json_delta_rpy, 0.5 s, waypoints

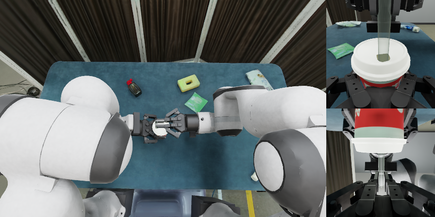R 356 43 176, -12 99 -1, -99 -12 0, 10. L 361 32 69, 14 -93 -34, -99 -15 0, 66. Camera 136 12 877, 38 3 -92, 10 -99 1

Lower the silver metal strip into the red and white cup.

{"right": {"position": {"x": 0.3, "y": -0.3, "z": -2.2}, "rotation": {"roll": -0.1, "pitch": -0.1, "yaw": 0.1}, "grip": 0.00}, "left": {"position": {"x": -0.1, "y": -0.1, "z": 0.2}, "grip": 0.78}}
